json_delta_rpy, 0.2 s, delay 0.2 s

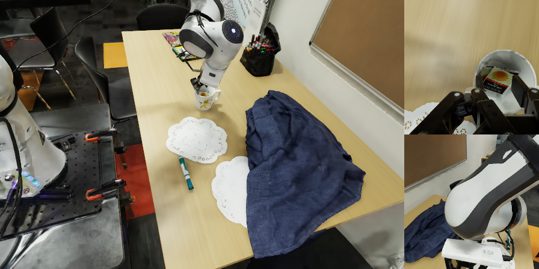R 575 238 123, 0 50 -86, 97 21 12, 41. Camera 274 -465 654, 29 62 -73, 94 -34 8

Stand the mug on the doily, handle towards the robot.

{"arm": {"position": {"x": -3.8, "y": -2.6, "z": -2.0}, "rotation": {"roll": -2.0, "pitch": -1.2, "yaw": 1.7}, "grip": 0.43}}
